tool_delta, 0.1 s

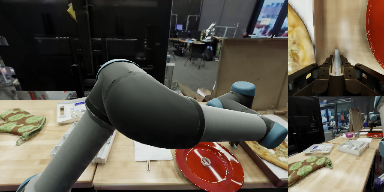R 443 491 483, 21 98 1, -97 21 -8, 16. Camera 518, 1 47 88, 100 -3 0

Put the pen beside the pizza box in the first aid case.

R500501503500500500500
